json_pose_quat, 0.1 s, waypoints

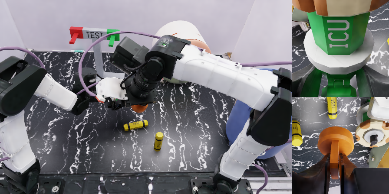R 190 -35 222, 31 26 -92, 90 24 37, 9. L 326 6 97, 22 -96 -19, -87 -10 -47, 46. Camera -254 -10 708, 69 -6 -72, -2 -100 6
{"right": {"position": [0.190, -0.035, 0.222], "rotation": [0.047, 0.582, 0.787, 0.199], "gripper": 0.009}, "left": {"position": [0.326, 0.006, 0.097], "rotation": [0.260, 0.464, -0.618, 0.579], "gripper": 0.046}}

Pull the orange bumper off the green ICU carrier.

{"right": {"position": [0.151, -0.023, 0.141], "rotation": [0.001, 0.599, 0.798, 0.065], "gripper": 0.000}, "left": {"rotation": [0.256, 0.465, -0.617, 0.581], "gripper": 0.035}}
